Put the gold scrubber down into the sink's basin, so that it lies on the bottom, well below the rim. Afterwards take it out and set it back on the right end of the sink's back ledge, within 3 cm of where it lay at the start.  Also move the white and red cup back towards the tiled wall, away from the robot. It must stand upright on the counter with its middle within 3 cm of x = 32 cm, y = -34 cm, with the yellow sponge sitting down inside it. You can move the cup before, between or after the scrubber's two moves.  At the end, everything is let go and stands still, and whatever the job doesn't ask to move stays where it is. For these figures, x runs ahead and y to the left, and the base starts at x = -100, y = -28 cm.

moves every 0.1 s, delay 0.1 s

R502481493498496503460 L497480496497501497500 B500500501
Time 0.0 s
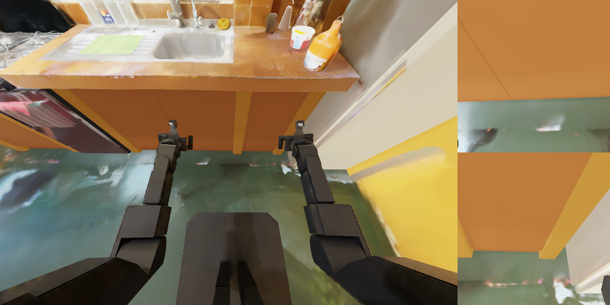C560 R581631350512554583599484497099e585606232 L442630349490554584599516501099e435606232

R501465484495492506460 L495460493495503495500
R510439486499490504460 L491433495499504495500
R512437484498490504466 L489428494498504495500
R506439486497490504481 L497426497499504495500
R502437491497490505495 L503425498499504495500
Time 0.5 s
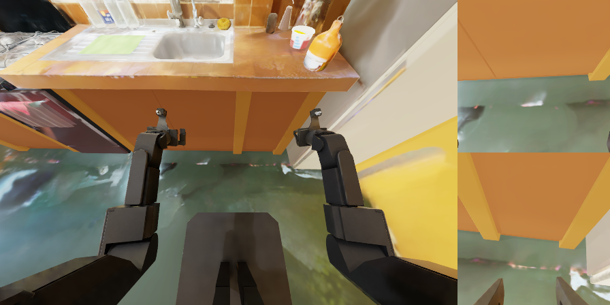C560 R582613343492564576599497513032e594602233 L441613343502568573600504494099e430604234

R501433498494495501500 L510428497498503497500
R503429504492501496500 L512430496499502501500
R494429507492501496500 L522433497500503501500
R490434507491500496500e581422555 L530437497499505501500e410429556
R491437509490500496500e611371557 L533441496497506503500e375373574
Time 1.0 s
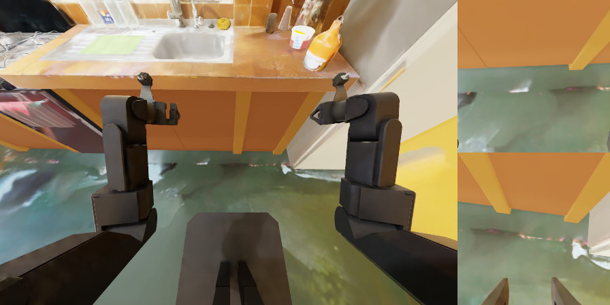C560 R581584342487578562599505515029e605590249 L448583340510575566600494492099e424595251

R508442503485500485500e597345556 L521444491494506512500e394341582
R502439506485501489500e551351554 L529443489492506508500e443342579
R491441507484501493500e518364547 L531441486491506507500e477350568
R498443507483503492500e501371535 L517435489493503508500e491364546
R508438511485506491500e490377522 L507430494497502507500e500386524
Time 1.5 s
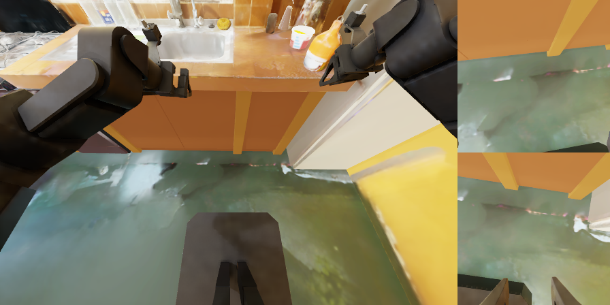C560 R576556345492590542599502516029e633532273 L463558338512582555599495485099e394542282

R511438512486507492500e479388511 L503439499500503505500
R507442513487506493500 L501453499499502502500
R500455511489504494500 L499476500
R499464509492503495500 L496487506e500476496
R502471505493503497500 L496502503e500483496
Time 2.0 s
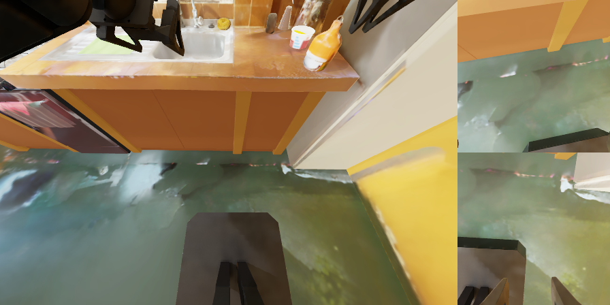C560 R577528348501598519599497510029e624484278 L466534336512584553598499480099e394508287

R504477505495503497500 L493499502500498502500
R502481504496502497500 L495497502
R500485502496502498500 L497500501
R500486503497502498500 L498499502e500484496
R500488502498501498500 L498500501e500481495
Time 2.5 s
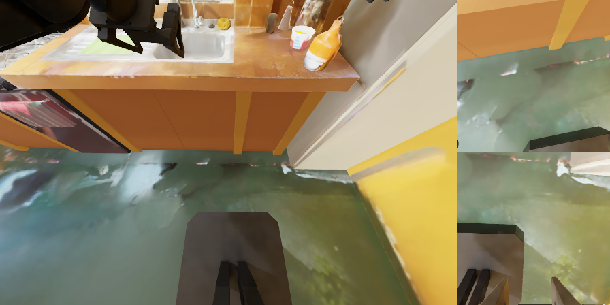C560 R577517348504599511600495508029e615467275 L466535336511585552598499481099e394504286

R500491502498501498500 L495496501
R499492501
R499492501498501499500
R499492501497501499500 Le501484496
R500492502498501498500 Le502482496
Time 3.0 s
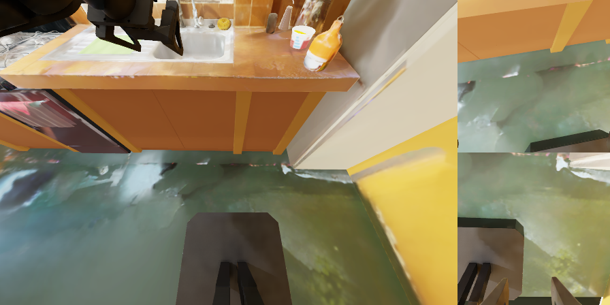C560 R578513348504600508600495507029e610462274 L465535337511585552598499481099e394500284

R499494502 L497494501
R498498500
L501501499
L501502499
hold
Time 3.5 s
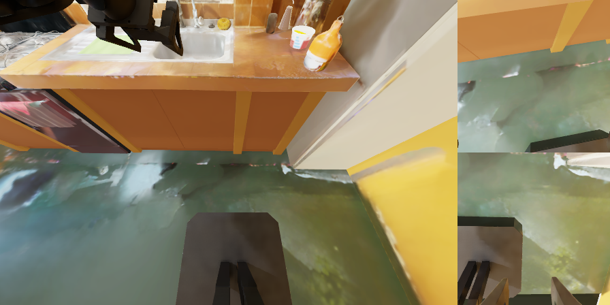C560 R578511349506600507600494507029e607459274 L465534337510584553598500482099e394497284

hold
hold
hold
hold
hold
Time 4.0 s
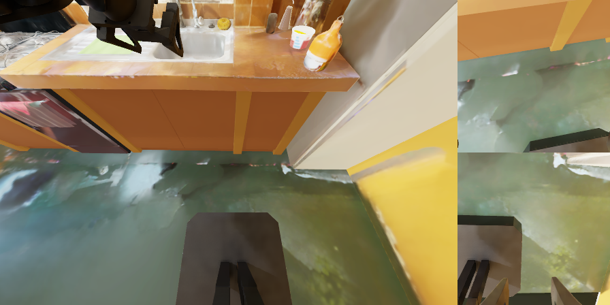C560 R577511348506600507600493507029e607459274 L465535337510584553598500482099e394496284

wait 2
B505501500
B510502499
B515503498
B518504497
B520504497
B520504497
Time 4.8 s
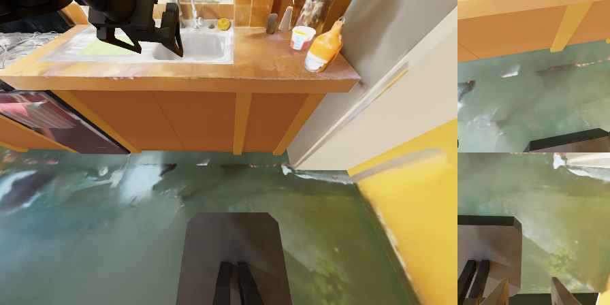C560 R573512348506600507600493507029e603459273 L460535336510584553598500482099e390497282

B520504497
B520505497
B520505497
B520505496
B520505496
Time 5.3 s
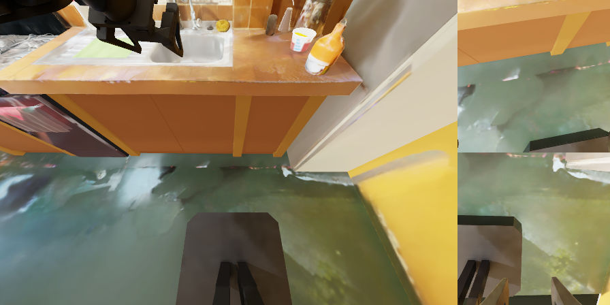C560 R573516352506600507600493506029e602463277 L461539341510584553598500481099e390501287

B520505497
B520505497
B520505497
B520505497
B520505497
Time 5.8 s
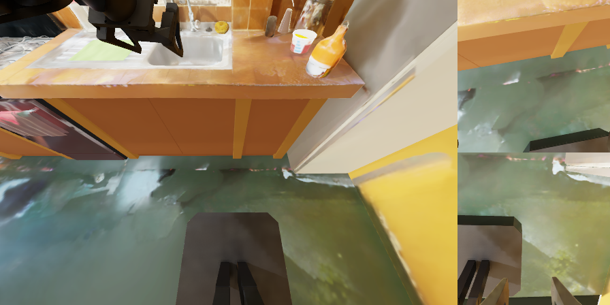C560 R577508345506600507600493506029e605455270 L464531334510584553598500481099e393493281

B520505497
B520505497
B520505496
B520505496
B520505497
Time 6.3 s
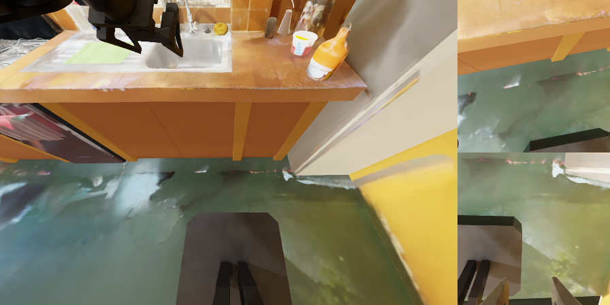C560 R574512349506600507600493507029e603459274 L461535337510584553598500482099e391497283

B520505497
B520505497
B520505497
B520504497
B520504497
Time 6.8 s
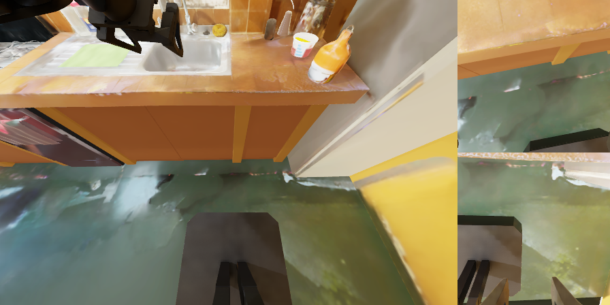C560 R572512350506600507600493507029e601459276 L459535338510584553598500482099e389497284

B519504497
B519505496
B519505496
B520505497
B520505497
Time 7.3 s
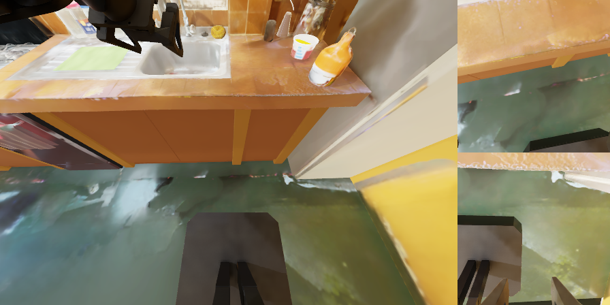C560 R578511348506600507599493508029e608458274 L465534335509584553599500483099e395496281

B520505497
B520505497
B520505496
B520505497
B520505497
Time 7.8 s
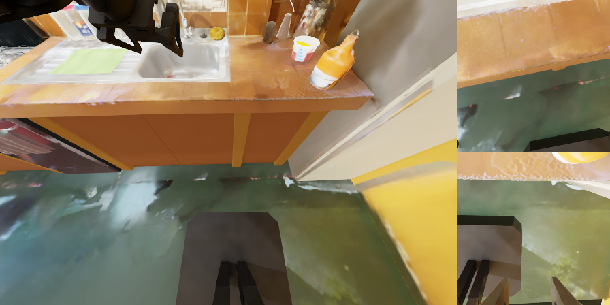C559 R575512349506600507600493507029e605459275 L462536337510584553598500482099e392497284

B520505497
B520505497
B520505497
B520505496
B520505496
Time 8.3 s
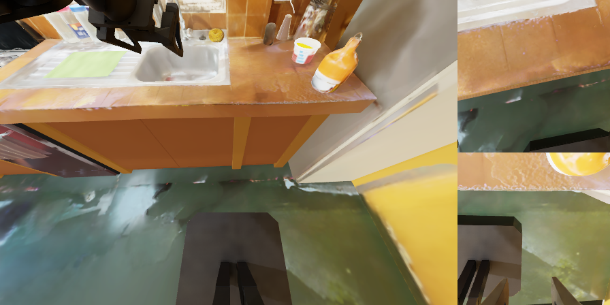C560 R575510351506600507600493507029e605457276 L463534339510584553598500482099e392495285

B520505497
B520505497
B520505497
B520505497
B520505497
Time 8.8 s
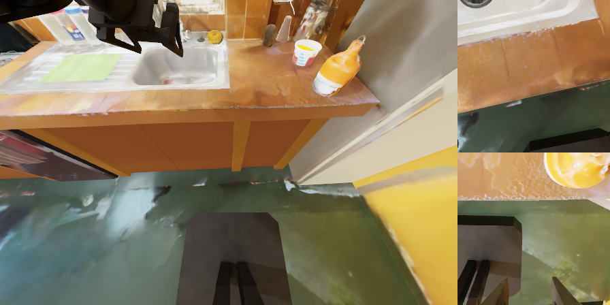C560 R576512346506600507600493505029e604459271 L463536336511584552598500480099e391497284

B520505496
B520505496
B520505497
B520505497
B519505497
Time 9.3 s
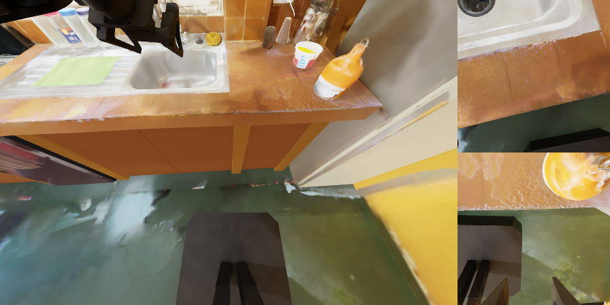C560 R578512353506600507600493507029e608459278 L465535340510584553598500483099e395497286

B519505497
B519505497
B520505497
B520505497
B520505496
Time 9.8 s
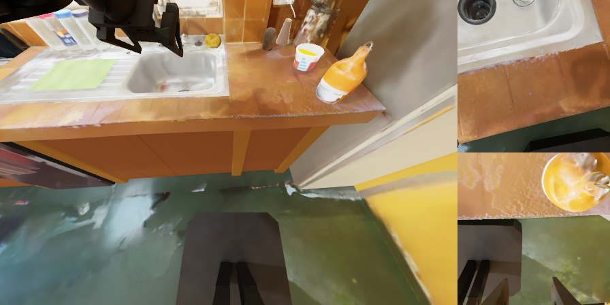C560 R573511349506600507600493506029e602458274 L461535338510584553598500481099e390496284

B520505496
B520504497
B520504497
B520505497
B520505497
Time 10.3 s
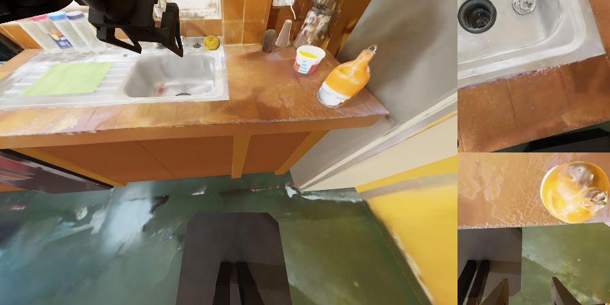C559 R575511349506600507600493507029e604458274 L462534337510584553598500482099e391496283

B520505497
B520505497
B520505497
B520505496
B520505496
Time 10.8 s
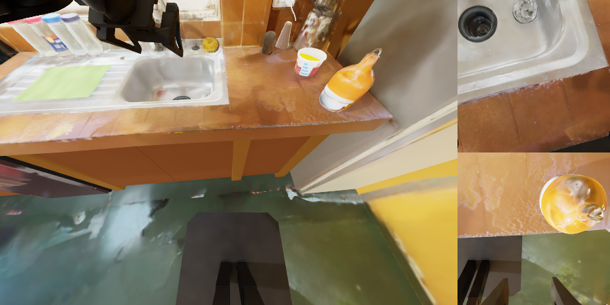C560 R574513350506600507600493507029e604460275 L461537338510584553598500482099e391498284

B520505497
B520505497
B519505497
B519505497
B519505497
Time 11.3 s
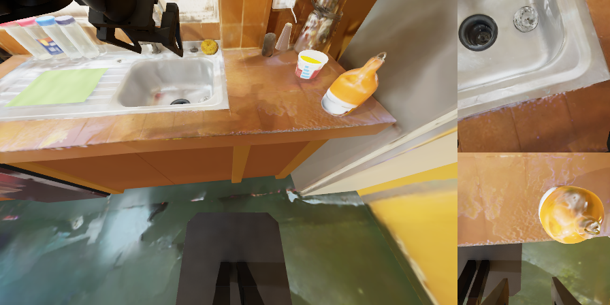C560 R575510348506600507600493507029e604457273 L462533337510584553598500482099e391495283

B520505497
B520505497
B520505497
B520505496
B520505496
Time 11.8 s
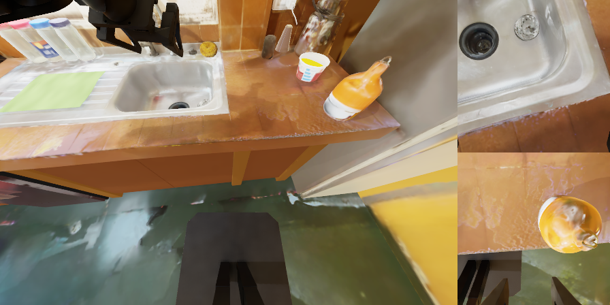C560 R575511347506600507600493505029e603458271 L462535336511584552598500481099e390496284

B520505497
B520505497
B520505497
B520505497
B520505497
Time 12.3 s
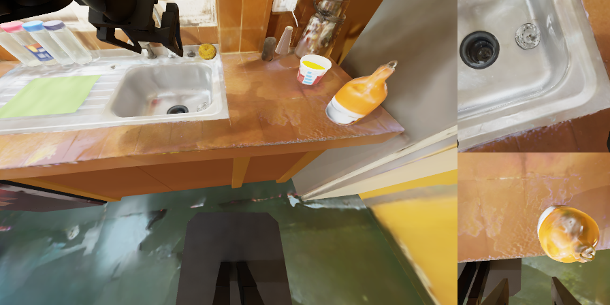C560 R576513350506600507599493508029e606460276 L463537337509584553599500483099e393498283

B520505497
B520505496
B520505496
B520505497
B519505497
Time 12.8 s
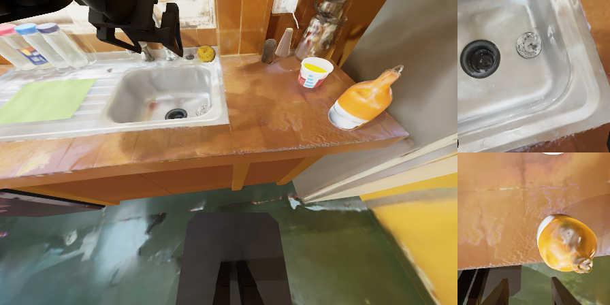C559 R574507348506600507600493506029e603455273 L461531336510584553598500482099e390492283

B519505497
B519505497
B520505497
B520505496
B520505496
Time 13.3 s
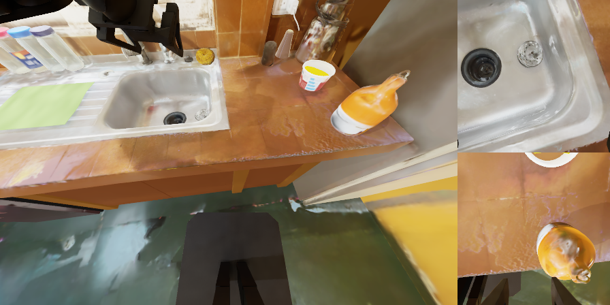C560 R573512353506600507600493506029e602459278 L460536342510584553598500481099e389497289

B520505497
B520505497
B520505497
B520505497
B520505497
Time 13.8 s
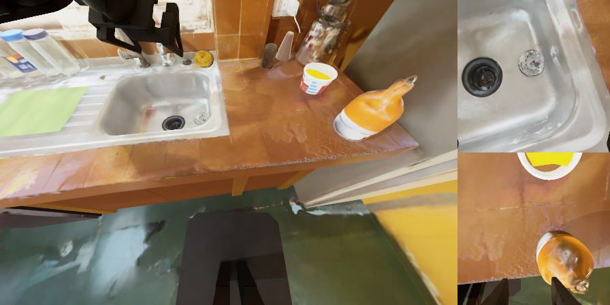C560 R568511347506600507600493507029e598458273 L455535335510584553598500483099e385496281

B520505497
B520505496
B520505496
B519505497
B519505497
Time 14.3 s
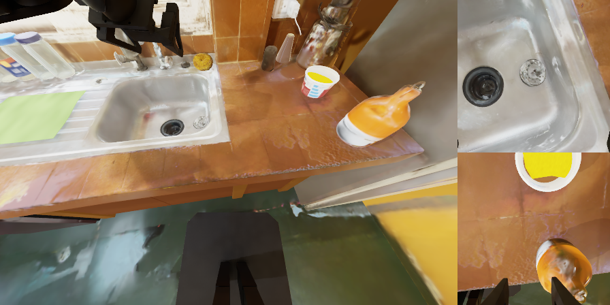C560 R571508347506600507600493507029e600455272 L458531335510584553598500482099e388493281

B519505497
B520505497
B520505497
B520505497
B520505496
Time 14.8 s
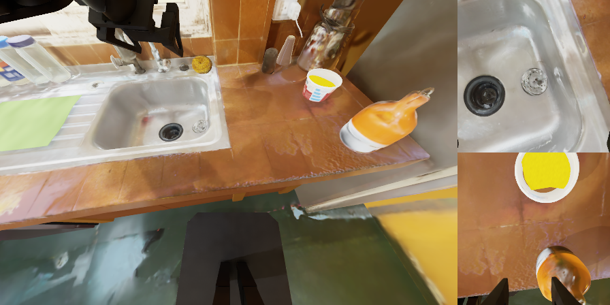C561 R572511347506600507600493507029e602458273 L459534335510584553598500482099e389496281

B520505496
B520505497
B520505497
B520505497
B519505497
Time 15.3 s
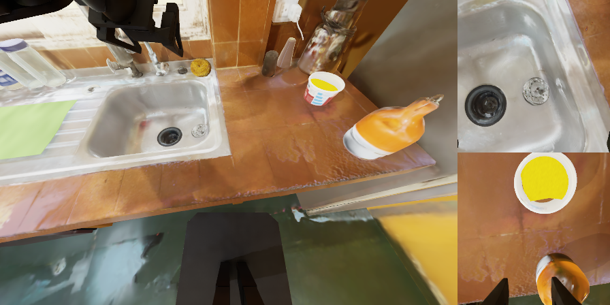C561 R572512349506600507599493508029e603459275 L460536336509584553599500483099e390497281

B519505496
B519505497
B520505497
B515504498
B510503498
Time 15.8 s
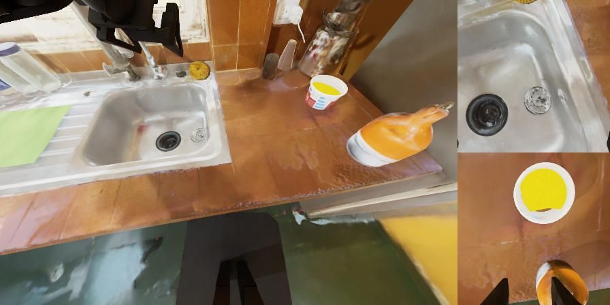C559 R574510348506600507600493507029e603457273 L461534336510584553598500482099e390495282

B506502499
hold
hold
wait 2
L501505511
L502511522
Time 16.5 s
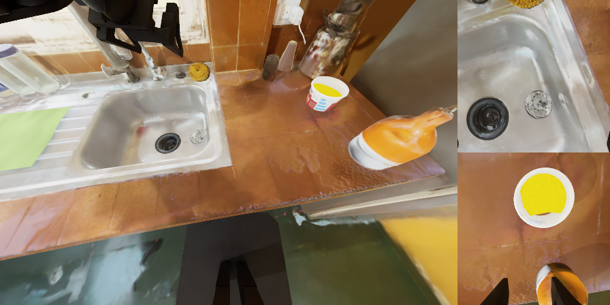C560 R577510348506600507600493507029e606457273 L464533337510584553598500481099e394495283

L501518531498498500500
L503522533497498500500
L504520535
L502520535
L501520535
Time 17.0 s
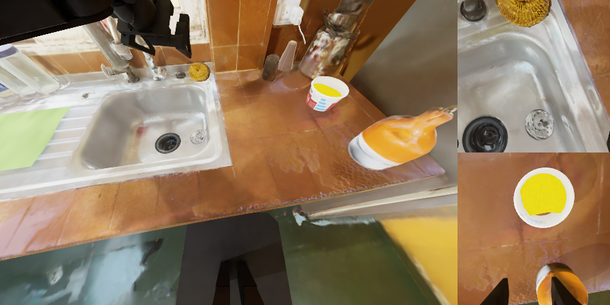C560 R577510348506600507600493507029e606457273 L466540350511585552598499481099e397499288

L501521534498498501500
L501521535498498501500
L502521535
L501521534
L501521534
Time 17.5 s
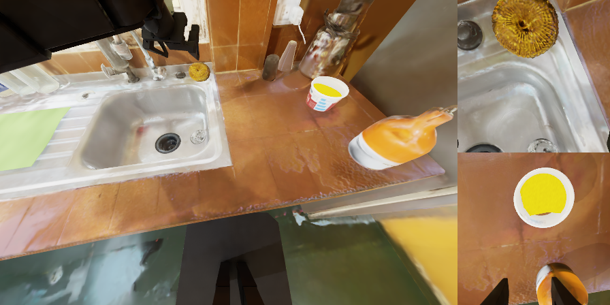C560 R577510348506600507600493507029e606457273 L467548366511585551598499481099e404504295

L501521535
L501521534498498501500
L498516522498498501500
L498513519e512512509
L500513518
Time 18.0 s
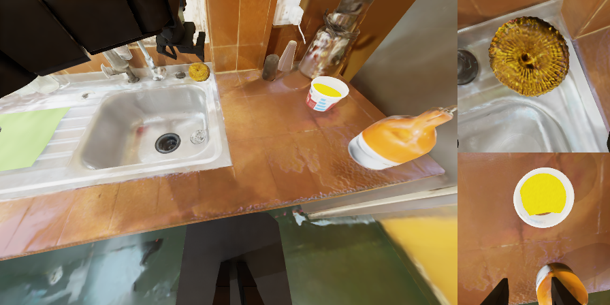C560 R577510348506600507600493507029e606457273 L468555379510586550598499482099e411508301

L504514519
L503508515
L502505513
L501507511
L502507509
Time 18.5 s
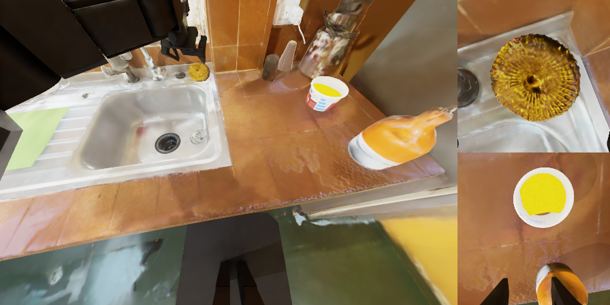C560 R577510348506600507600493507029e606457273 L468560386509586550598500482099e415511303

L503506508
L503505508
L503506509
L503507508499499500500
L502505505
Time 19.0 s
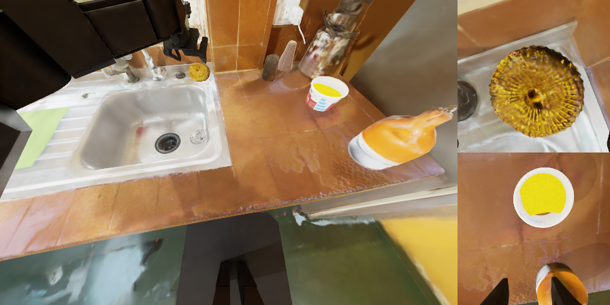C560 R577510348506600507600493507029e606457273 L468562390509586550598500482099e418512305

L502503502
L502503501
L502503501
L502502501
L502502501
L502502501
L502501500
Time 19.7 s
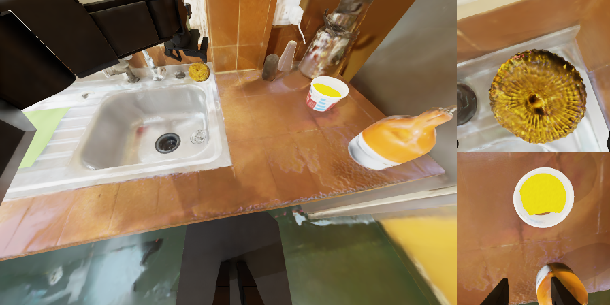C560 R577510348506600507600493507029e606457273 L468562391508586550599500483099e419513306

hold
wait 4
L502511504
L504521509
L503528511
L500523510
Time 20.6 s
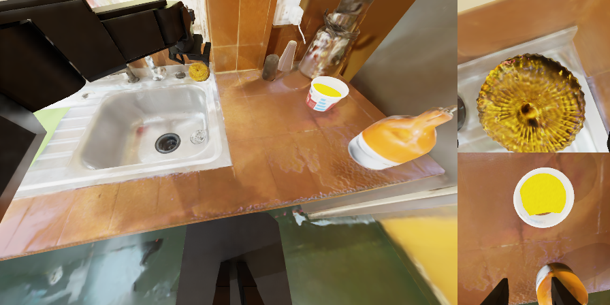C560 R577510348506600507600493507029e606457273 L470566392509586550598500482099e421515307

L497516510
L496511508
L497511506
L498510505
L498509504
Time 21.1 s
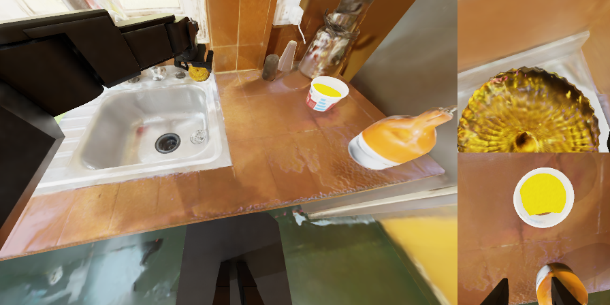C560 R577510348506600507600493507029e606457273 L471574396509586550598499483099e426519309

L498508504
L498508504
L498508504
L498507503
L498504502
